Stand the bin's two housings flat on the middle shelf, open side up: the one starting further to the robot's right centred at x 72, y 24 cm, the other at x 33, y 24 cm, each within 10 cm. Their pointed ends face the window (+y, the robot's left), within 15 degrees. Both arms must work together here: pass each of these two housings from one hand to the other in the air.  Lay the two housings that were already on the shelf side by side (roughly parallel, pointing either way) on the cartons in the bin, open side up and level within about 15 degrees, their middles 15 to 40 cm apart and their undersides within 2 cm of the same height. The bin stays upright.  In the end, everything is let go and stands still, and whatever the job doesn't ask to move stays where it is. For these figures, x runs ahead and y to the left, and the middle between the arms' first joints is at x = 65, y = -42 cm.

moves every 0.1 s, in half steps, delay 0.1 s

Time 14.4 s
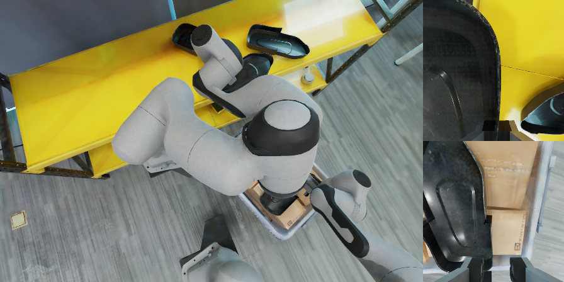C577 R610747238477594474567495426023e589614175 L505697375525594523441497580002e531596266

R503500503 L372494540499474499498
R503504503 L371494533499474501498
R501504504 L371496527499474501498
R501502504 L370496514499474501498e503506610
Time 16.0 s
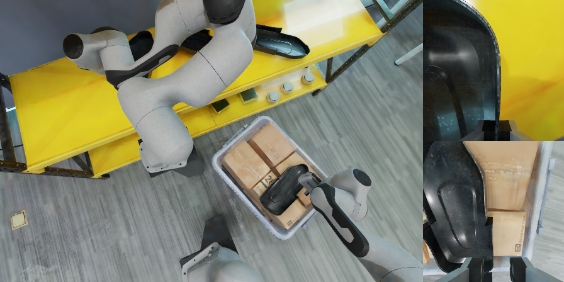C577 R611747238478594474567495426023e589614175 L394697370499595533401496509002e508609355

L380516444500474500498
L385520438500474500498
L390522434500472500498
L391524427499472499498
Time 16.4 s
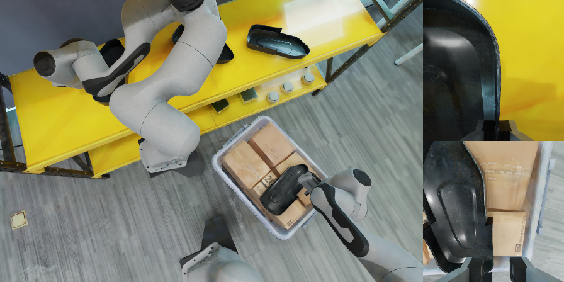C577 R611747238478594474567495426023e589614175 L369700357492594532401495488002e483615368

L393524428499474499498
L401522434499476499498e382512510
L409522440500478500498e390504500
L429530455500482500498
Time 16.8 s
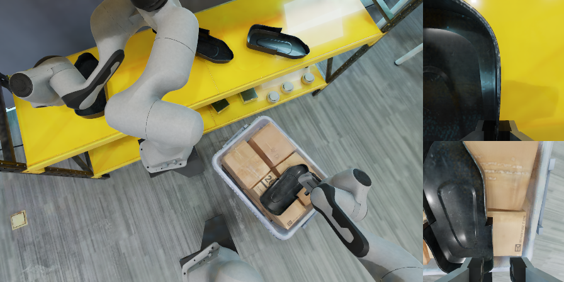C577 R611747238478594474567495426023e589614175 L347705341486595529405496469002e459620373

L443542463499484499498
L469552480497490500498
L485552493499494501498e470508495
L500538503e482488495
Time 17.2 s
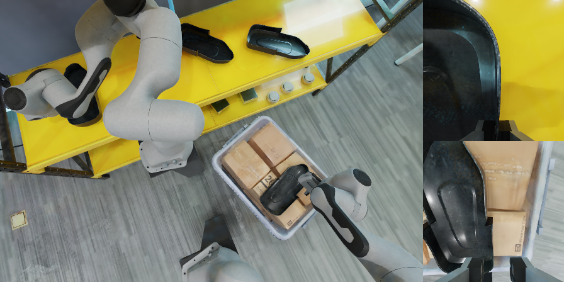C577 R611747238478594474567495426023e589614175 L337714334484595527408496460002e445624372

L499526501
L496510498
L499506499
hold
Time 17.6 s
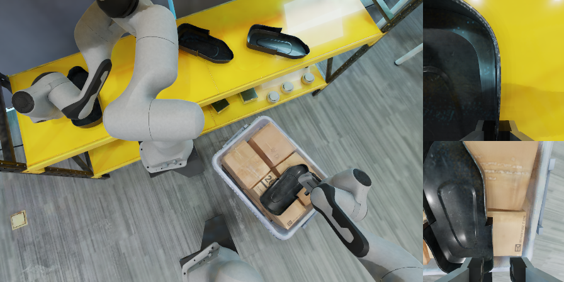C577 R611747238478594474567495426023e589614175 L337718334483595527409495459002e443623371

hold
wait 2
L501498499499500499528
L501496499499500499528
L507466490500500500523
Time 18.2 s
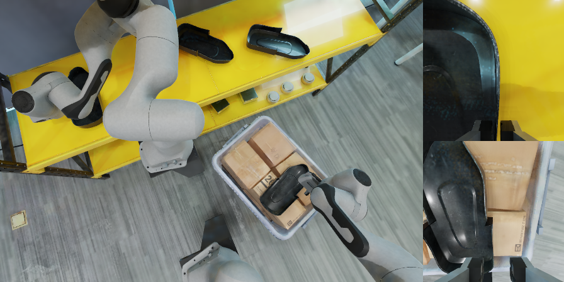C577 R611747238478594474567495426023e589614175 L337718334483595527409495459017e443622371

L513438482e511452497
L544414497497516497500e541432499
L569410517496534496500
L595444556492552494500
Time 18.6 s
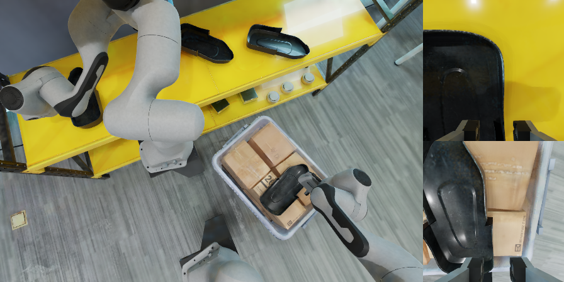C577 R611747238478594474567495426023e589614175 L342705333486595527406495467030e449614371

L610478577490564496500
L608498590489566497500
L603492581489566500500
L604488577490566498500
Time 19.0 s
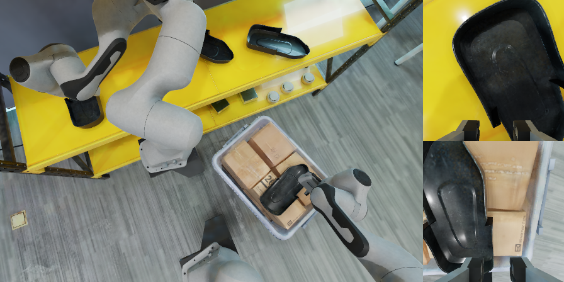C577 R611747238478594474567495426023e589614175 L364700350500597523401497514030e471609370

L606488579489566500500
L607488577489564503500
L609490573490562504500
L612490567491560505500
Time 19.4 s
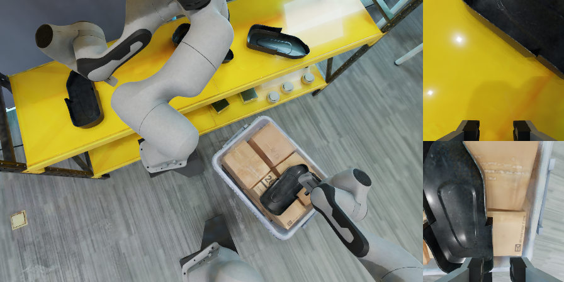C577 R611747238478594474567495426023e589614175 L386697367509599513420499560030e495607363

L610488563491560505500
L615486562491558505500
L615488559493556507500
L615488556496556507500
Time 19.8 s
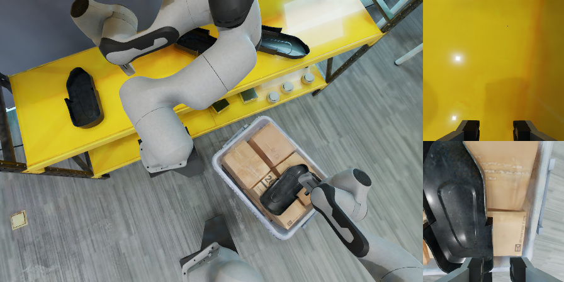C577 R611747238478594474567495426023e589614175 L411695382508600504455501589030e516607348

L616488555496556507500
L616486555496554507500
L616486555496552510500
L616488552497552508500
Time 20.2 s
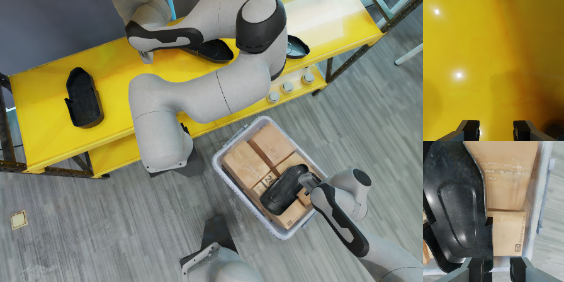C577 R611747238478594474567495426023e589614175 L436692394503600498495502600030e529606330

L618488551498552510500
L615488548500548508500
L611488546500548508500
L590490536498538507500
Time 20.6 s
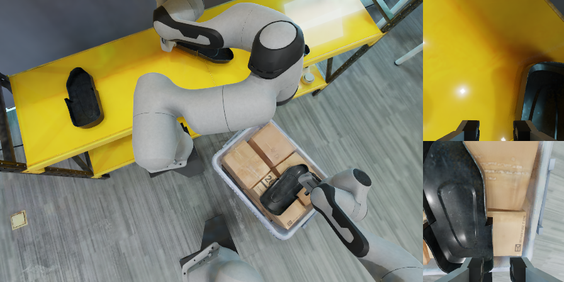C577 R611747238478594474567495426023e589614175 L462690404496600498533503594030e536607315

L569492531500530506500
L529498516500516503500
L506500506
L492502500
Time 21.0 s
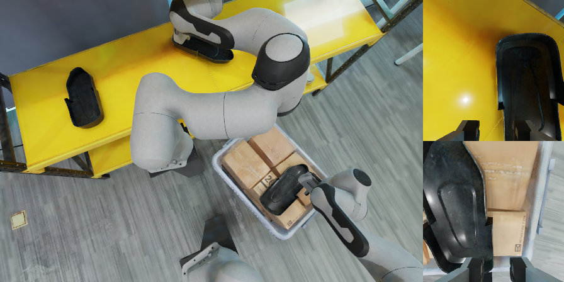C577 R611747238478594474567495426023e589614175 L475688409493600499549504587030e538608310

hold
hold
hold
hold
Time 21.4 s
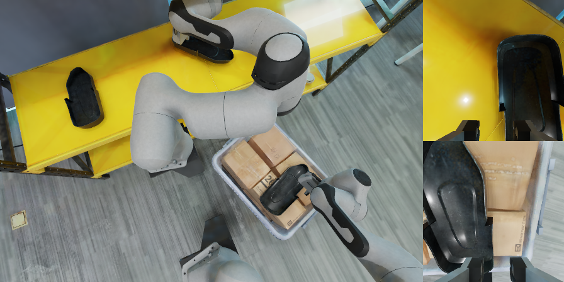C577 R611747238478594474567495426023e589615175 L474688409493600499549504587030e538608310

hold
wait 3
R492526494 L501530501500498500500
R485554490499498499500 L501558504500498503500
R476588484 L500590511501496504500
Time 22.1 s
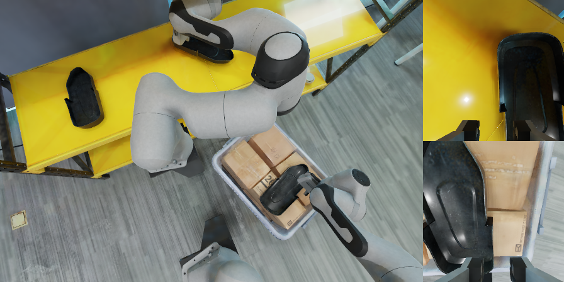C577 R610750238478594473567495426023e589617175 L474692409493600498549505587030e538610311

R476596484499498496500 L501600513
R481584483 L501590510
R486570483 L496576507
R493550487 L496552504
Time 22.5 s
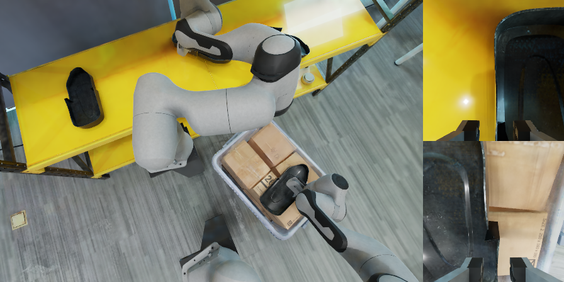C577 R604768234479594472568493427023e590628178 L474711411491600498548506588030e538619316

R497540489 L497542503
R497522494501500499477 L499522501501498501470
R500510497500500500477 L500510503501498501470e496486510
R501500499500500500490 L501500501500500500485e497480508
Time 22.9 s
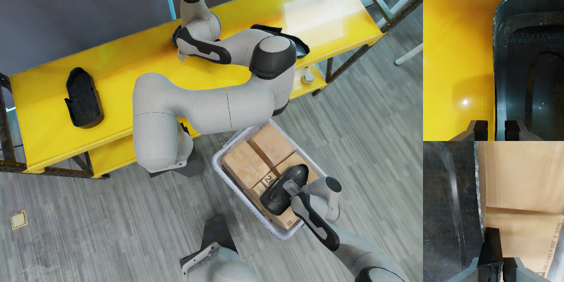C577 R603776232480594473568493427006e590634178 L473719411490600498547506588009e537623318

hold
R500478500 L500478500
R500458500 L500458500
R499428499e503432492 L501428499
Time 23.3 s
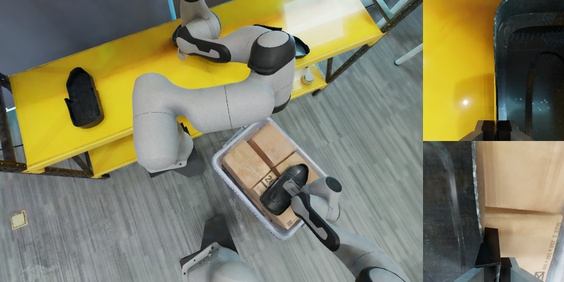C577 R603774232480594473568493427002e590632178 L473717411490600498547506588003e537619319

R499414496e500420486 L503416497
R497420497 L502422496
R496432498 L502434496
R496466496 L502466496
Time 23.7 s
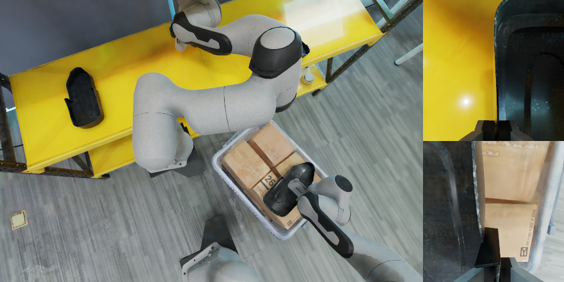C577 R604758233480594473568493427002e590619176 L473701411491600498547506588003e537613316

R496488496 L503488497
R497502497
hold
hold
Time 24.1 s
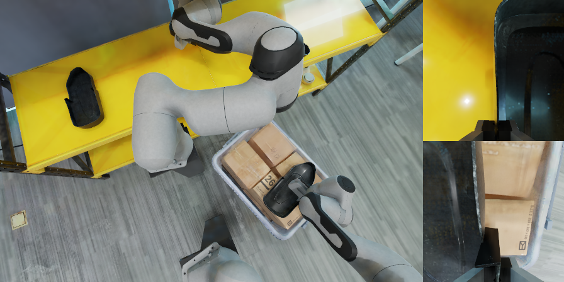C577 R603756232480594473568493427002e589616175 L474699411491600498547506588003e537611315

hold
hold
hold
hold
hold
